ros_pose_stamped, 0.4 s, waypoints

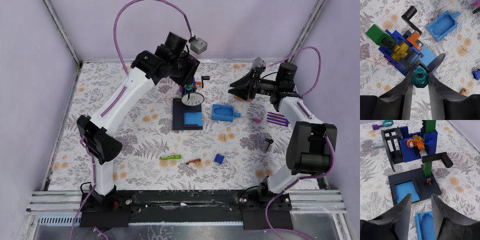R 386 -188 236, 31 95 -8, 95 -31 0, 29. L 373 -15 303, 51 -55 -66, -73 -68 1, 21. Camera -192 20 958, 51 0 -86, -1 -100 0
right_pose: {position: {x: 0.3860, y: -0.1883, z: 0.2359}, orientation: {x: -0.595, y: -0.432, z: -0.550, w: 0.396}}
right_gripper: {position: 0.0292}
left_pose: {position: {x: 0.3733, y: -0.0151, z: 0.3034}, orientation: {x: 0.838, y: -0.361, z: 0.374, w: 0.166}}
left_gripper: {position: 0.0209}

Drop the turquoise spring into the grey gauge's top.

right_pose: {position: {x: 0.3861, y: -0.1882, z: 0.2361}, orientation: {x: -0.594, y: -0.433, z: -0.551, w: 0.396}}
right_gripper: {position: 0.0296}
left_pose: {position: {x: 0.3747, y: -0.0166, z: 0.2962}, orientation: {x: 0.846, y: -0.345, z: 0.376, w: 0.154}}
left_gripper: {position: 0.0096}
